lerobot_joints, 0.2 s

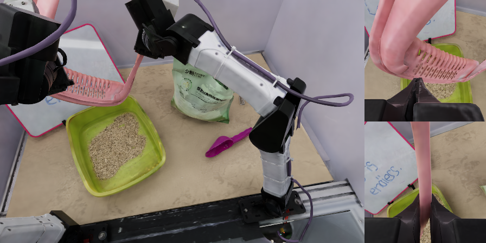R joints 45 112 127 -45 33 46, 422 22 354, 88 13 -45, -8 -90 -43, 9. L joints -42 74 107 -75 -48 -34, 270 222 409, 86 23 -46, 26 -97 -1, 0. Camera -124 1 749, 56 -9 -82, -16 -99 0
{"right_j1.pos": 45.2, "right_j2.pos": 112.3, "right_j3.pos": 126.9, "right_j4.pos": -45.4, "right_j5.pos": 32.7, "right_j6.pos": 46.0, "right_grip.pos": 10, "left_j1.pos": -41.7, "left_j2.pos": 74.5, "left_j3.pos": 106.7, "left_j4.pos": -74.7, "left_j5.pos": -47.8, "left_j6.pos": -34.0, "left_grip.pos": 0}

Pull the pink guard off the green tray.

{"right_j1.pos": 41.7, "right_j2.pos": 103.0, "right_j3.pos": 117.7, "right_j4.pos": -39.0, "right_j5.pos": 38.5, "right_j6.pos": 55.2, "right_grip.pos": 0, "left_j1.pos": -41.7, "left_j2.pos": 74.5, "left_j3.pos": 106.7, "left_j4.pos": -74.8, "left_j5.pos": -47.8, "left_j6.pos": -34.0, "left_grip.pos": 0}
